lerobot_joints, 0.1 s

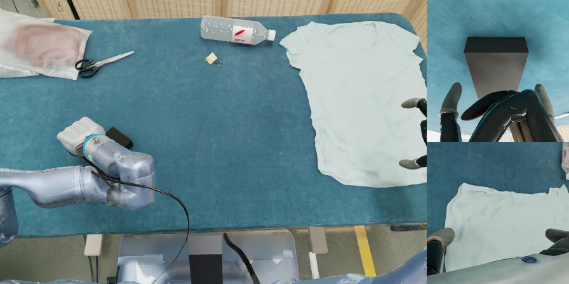R joints 4 -65 0 -97 -87 91 -9, 311 -396 194, 46 39 -80, 87 -3 49, 100, tips -6 72 141, -10 160 142, -27 84 109, -35 83 78, -49 86 64. L joints -44 -116 -43 -92 9 111 67, 372 256 42, 43 -32 -85, 60 80 1, 98, tips 30 66 140, 39 152 145, 49 71 98, 49 79 70, 60 81 55. Camera 10 0 734, 47 -2 -88, -2 -100 1
{"right_j1.pos": 3.8, "right_j2.pos": -65.0, "right_j3.pos": 0.2, "right_j4.pos": -96.8, "right_j5.pos": -87.5, "right_j6.pos": 90.8, "right_j7.pos": -9.4, "right_grip.pos": 100, "right_thumb_x.pos": -5.5, "right_thumb_y.pos": 71.6, "right_thumb_z.pos": 140.9, "right_index_x.pos": -10.0, "right_index_y.pos": 160.4, "right_index_z.pos": 141.9, "right_middle_x.pos": -27.2, "right_middle_y.pos": 83.8, "right_middle_z.pos": 108.6, "right_ring_x.pos": -35.4, "right_ring_y.pos": 82.5, "right_ring_z.pos": 77.9, "right_little_x.pos": -49.4, "right_little_y.pos": 86.5, "right_little_z.pos": 63.9, "left_j1.pos": -44.0, "left_j2.pos": -116.1, "left_j3.pos": -43.3, "left_j4.pos": -92.4, "left_j5.pos": 8.5, "left_j6.pos": 111.0, "left_j7.pos": 66.7, "left_grip.pos": 100, "left_thumb_x.pos": 29.6, "left_thumb_y.pos": 66.2, "left_thumb_z.pos": 139.9, "left_index_x.pos": 38.8, "left_index_y.pos": 151.6, "left_index_z.pos": 144.7, "left_middle_x.pos": 48.9, "left_middle_y.pos": 70.8, "left_middle_z.pos": 97.7, "left_ring_x.pos": 49.4, "left_ring_y.pos": 79.2, "left_ring_z.pos": 70.1, "left_little_x.pos": 60.5, "left_little_y.pos": 81.2, "left_little_z.pos": 54.8}

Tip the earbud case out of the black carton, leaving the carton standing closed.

{"right_j1.pos": 3.8, "right_j2.pos": -65.0, "right_j3.pos": 0.2, "right_j4.pos": -96.8, "right_j5.pos": -87.5, "right_j6.pos": 90.8, "right_j7.pos": -9.4, "right_grip.pos": 100, "right_thumb_x.pos": -5.5, "right_thumb_y.pos": 71.6, "right_thumb_z.pos": 140.9, "right_index_x.pos": -10.0, "right_index_y.pos": 160.4, "right_index_z.pos": 141.9, "right_middle_x.pos": -27.2, "right_middle_y.pos": 83.8, "right_middle_z.pos": 108.6, "right_ring_x.pos": -35.4, "right_ring_y.pos": 82.5, "right_ring_z.pos": 77.9, "right_little_x.pos": -49.4, "right_little_y.pos": 86.5, "right_little_z.pos": 63.9, "left_j1.pos": -44.7, "left_j2.pos": -116.1, "left_j3.pos": -41.7, "left_j4.pos": -90.7, "left_j5.pos": 7.1, "left_j6.pos": 109.8, "left_j7.pos": 64.2, "left_grip.pos": 100, "left_thumb_x.pos": 29.6, "left_thumb_y.pos": 66.2, "left_thumb_z.pos": 139.9, "left_index_x.pos": 38.8, "left_index_y.pos": 151.6, "left_index_z.pos": 144.7, "left_middle_x.pos": 48.9, "left_middle_y.pos": 70.8, "left_middle_z.pos": 97.7, "left_ring_x.pos": 49.4, "left_ring_y.pos": 79.2, "left_ring_z.pos": 70.1, "left_little_x.pos": 60.5, "left_little_y.pos": 81.2, "left_little_z.pos": 54.8}
